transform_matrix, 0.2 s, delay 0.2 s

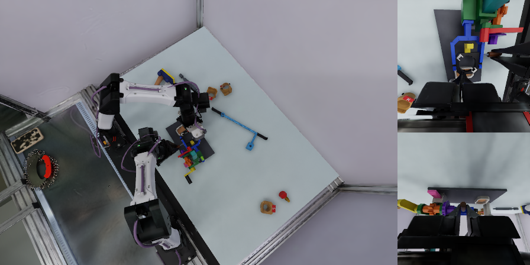R 217 28 69, 31 -6 -95, 5 100 -4, 13. L 321 65 85, -19 -46 -87, -98 9 17, 0. Camera 217 -169 955, 15 21 -97, 81 -59 0
right matrix: -0.951 0.052 0.305 0.217 0.036 0.998 -0.056 0.028 -0.307 -0.043 -0.951 0.069; gripper: 0.013
left matrix: -0.003 -0.981 -0.192 0.321 -0.883 0.093 -0.459 0.065 0.469 0.168 -0.867 0.085; gripper: 0.000

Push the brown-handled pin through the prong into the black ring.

right matrix: -0.954 0.053 0.295 0.225 0.038 0.998 -0.054 0.026 -0.298 -0.040 -0.954 0.069; gripper: 0.000
left matrix: -0.003 -0.981 -0.193 0.321 -0.884 0.093 -0.459 0.065 0.468 0.169 -0.867 0.085
